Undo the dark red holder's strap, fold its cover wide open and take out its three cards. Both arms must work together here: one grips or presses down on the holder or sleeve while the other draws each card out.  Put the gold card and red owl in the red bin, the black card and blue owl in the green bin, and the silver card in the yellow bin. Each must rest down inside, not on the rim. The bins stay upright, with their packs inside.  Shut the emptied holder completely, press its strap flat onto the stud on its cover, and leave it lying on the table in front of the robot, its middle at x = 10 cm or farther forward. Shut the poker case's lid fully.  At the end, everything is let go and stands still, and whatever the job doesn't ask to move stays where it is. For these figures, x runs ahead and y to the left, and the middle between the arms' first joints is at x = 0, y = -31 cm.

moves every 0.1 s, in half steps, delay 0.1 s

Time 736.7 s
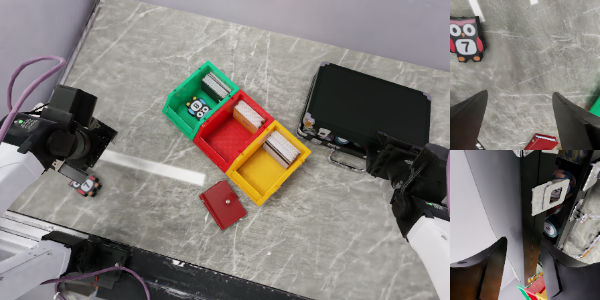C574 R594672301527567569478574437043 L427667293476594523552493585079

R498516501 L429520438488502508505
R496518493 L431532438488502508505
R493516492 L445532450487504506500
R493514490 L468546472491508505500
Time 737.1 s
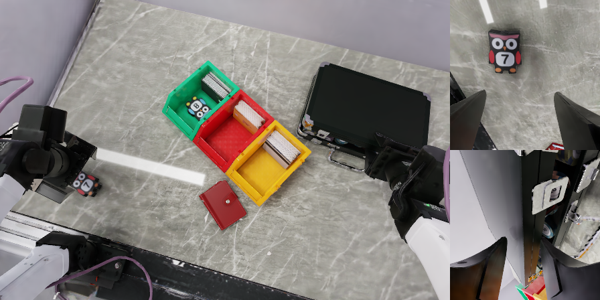C574 R594673300527567569478574436043 L416670283472594518548498588083

R493510490 L488552495496510501500
R494510487 L499556502498510501500
R494522487 L499536511502506499500
R495532491 L499516517
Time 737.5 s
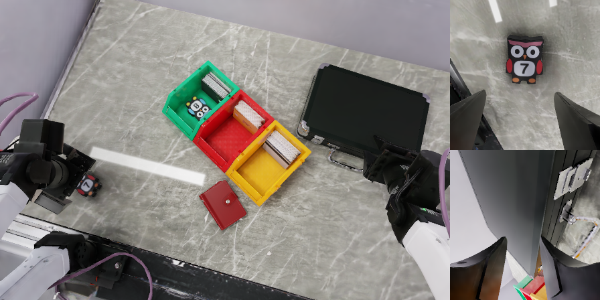C574 R593674299528566570479575438043 L413677278471595514550502587084

R494538494 L501506516
R496544493497502505500 L502506512
R496548493495502506500 L500506508
R496552493494502506500 L500506506
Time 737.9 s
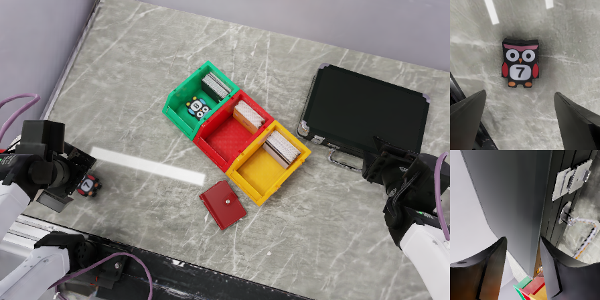C574 R593675299528564572479577440043 L413678280471594517550500587084

R495552491492502507500 L501506504
R496550493494502506500 L501502504
R495550491494502506500 L501502502
R495544489494502506500
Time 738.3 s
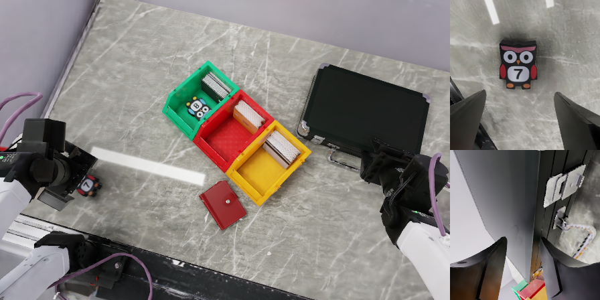C574 R593678300528564572479577440043 L413679281472594517551500586084

R495538489492502507500
R497534490494502506500
R495532491492502507500
R495532491492502507500
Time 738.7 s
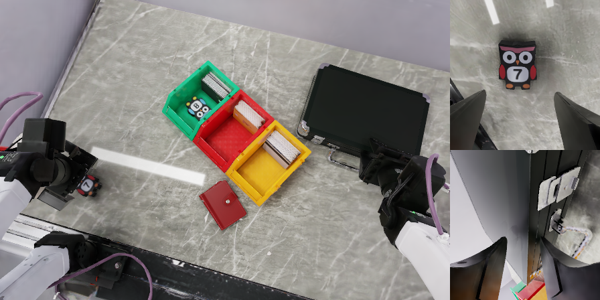C574 R593679300528564572479577440043 L413679281472594517551500586084

R495534489492502507500
R497530490494502506500
R495522491495502506500
R496510495
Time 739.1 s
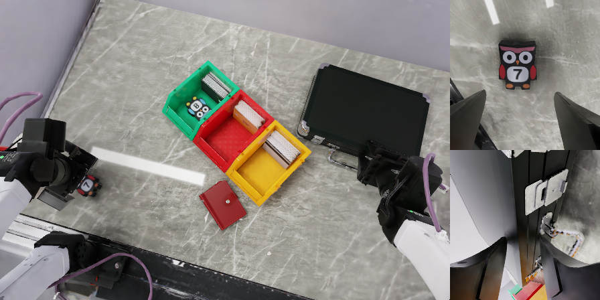C574 R593682299528566570478575438043 L413679281472594517551500586084

R497508497
R499506496
R497506497
R497506497
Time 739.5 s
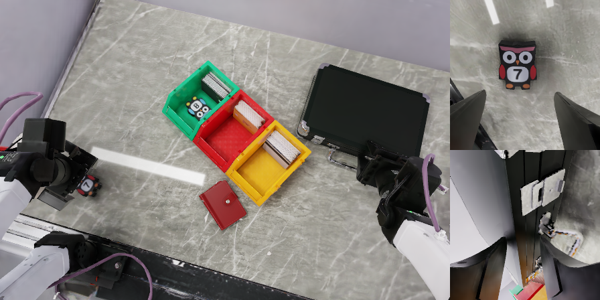C574 R593682299527566570477575439043 L413679281472594517551500586084

R497506497
R499506496
R497506497
R497506497
R497506497
R499506496
R499506496
R499506496
R497506497
R497506497
R499506496
R499506496
R498482494 L498516499
R497460490 L496534499
R494436479 L494548502
R488412468 L493550511
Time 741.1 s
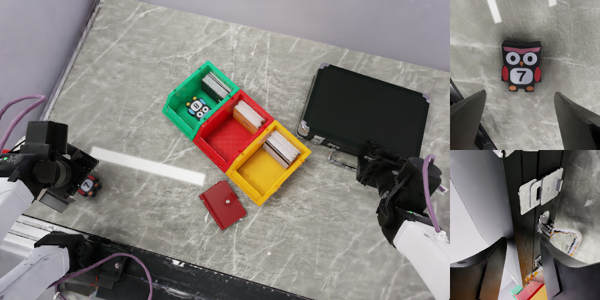C574 R593682298527567569476574437043 L413682279472595514551502586084

R483398459 L496544520506502500500
R481390453509498495500 L495540525509504501500
R483410457509498495500 L497530524511504501500
R480424448505498496500 L496516522511504501500
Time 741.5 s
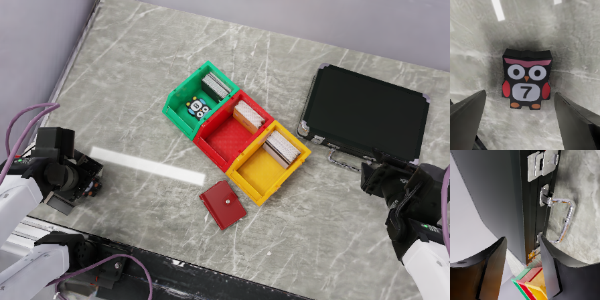C574 R590671290527569568475573436043 L412690278471595512550504586084

R479434446 L498504521511502501500
R480436448505498496500 L498498520508502500500
R488444468507498496500 L498498515504502501460
R494458487507498496500 L499498511504502501460
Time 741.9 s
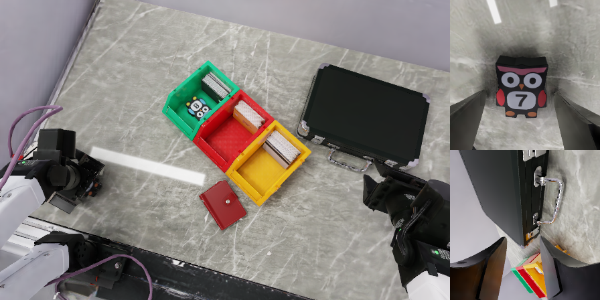C574 R587664282526569567475572435043 L412692280471595515550502586078

R500474500507498496500 L500498508502502499460
R501474504507498496500 L500498508504502501460
R502470508511498495500 L500498506502502499460
R503468510511498495500 L500498506502502499460
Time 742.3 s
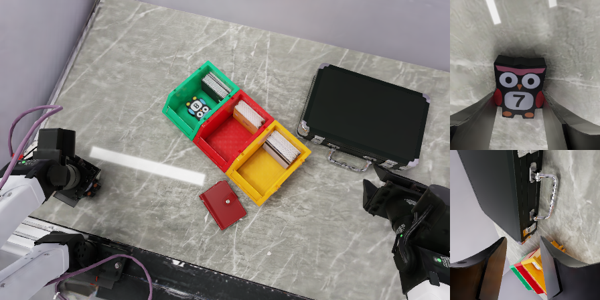C574 R586664280526571566475571434043 L412692280471595516551501586053

R503466510511498495500 L499480504
R503468510511500495500 L501466502
R503476510509500495500 L501454502
R503482510508500498500 L499456504
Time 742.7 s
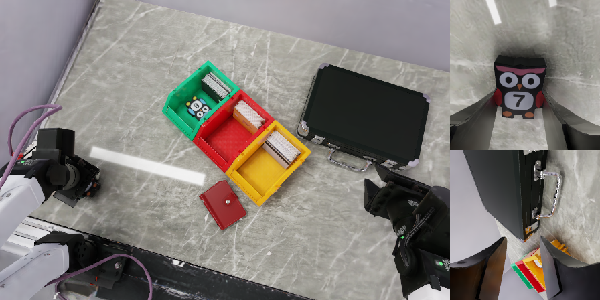C574 R586662280526569568476573436043 L412691280472595516552501586053

R505488509 L499460502
R503490510 L499466498
R502492508 L499466498
R502494506 L501464502
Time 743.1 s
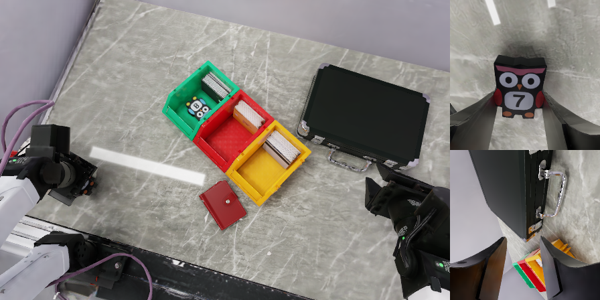C574 R586661280527567569477574437043 L412687281472595516552501586053

R501496504 L501464502
L500466500
L501466502
L501472502
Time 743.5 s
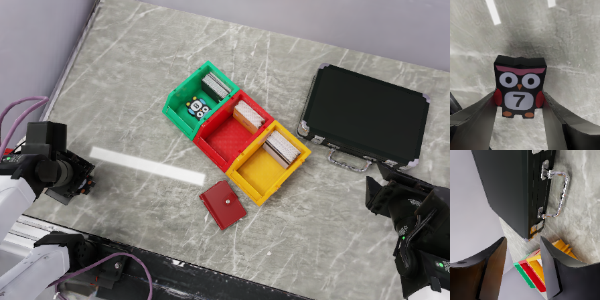C574 R586660281527567570477575438043 L412683281472595516552501585053

L501478502
L501482502
L501484502
L501484504
